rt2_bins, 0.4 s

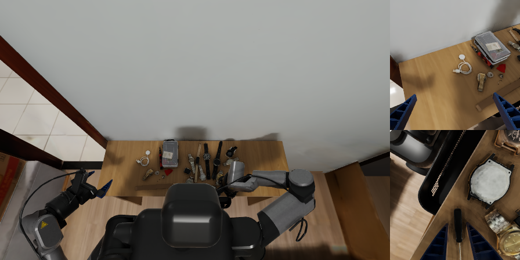R 224 -212 19, -6 6 -100, 83 56 -2, 23. L 239 402 256, 74 -34 -58, -39 -92 4, 101. Camera 42 -38 1143, 45 0 -89, 0 -100 0

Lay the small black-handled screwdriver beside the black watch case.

0 132 115 162 137 133 128 195 128 128 128 128 128 128 0
